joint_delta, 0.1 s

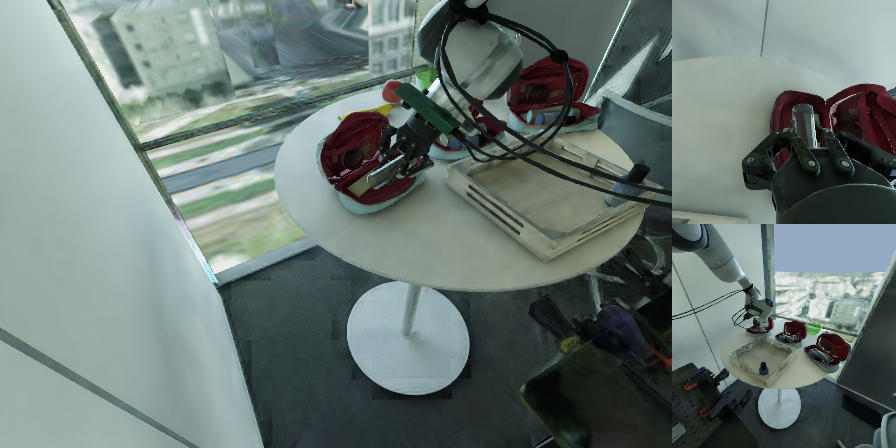R joints 7 41 4 -102 62 137 30, 655 232 59, 9 66 -74, 91 24 33, 35. Camera 146 562 500, 67 -26 -70, -43 -90 -8

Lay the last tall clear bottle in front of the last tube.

R496503505510499489509465
